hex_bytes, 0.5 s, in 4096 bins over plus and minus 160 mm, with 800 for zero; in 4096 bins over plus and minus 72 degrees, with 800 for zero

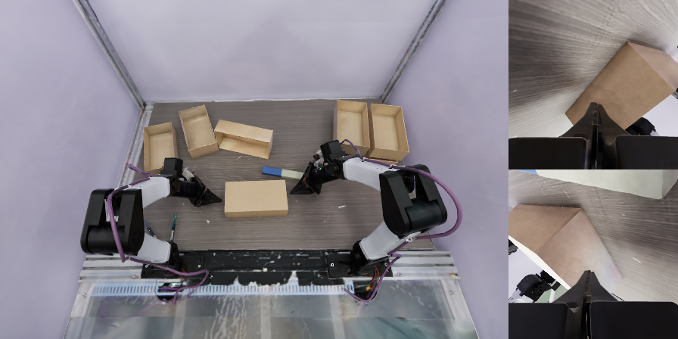R 125 808 366, -66 74 9, 65 63 -42, 0. L -157 823 342, 64 74 21, 52 -62 59, 0. Camera 856, -2 87 49, 100 3 0

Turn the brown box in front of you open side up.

8077F77FD7FE8047FAFFF800800800800800800FFF
